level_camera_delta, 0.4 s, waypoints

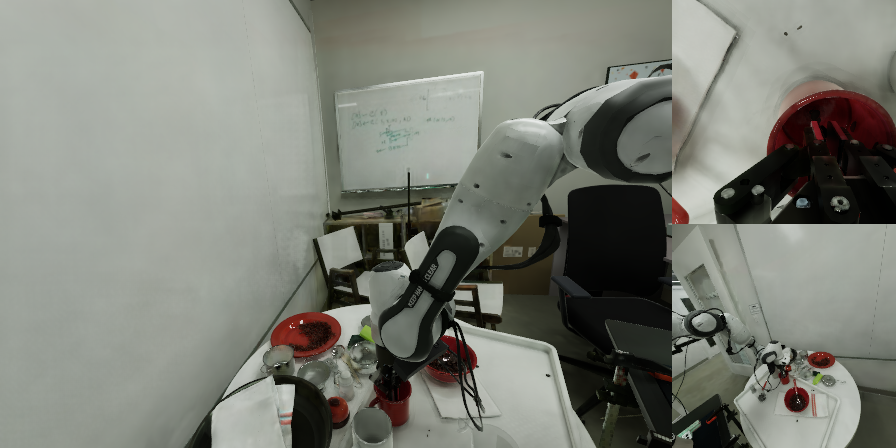R 95 573 540, 0 100 -1, -83 0 -55, 7. Camera 632, -2 24 97, 100 8 0

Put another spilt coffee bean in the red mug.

R501500501500500500495
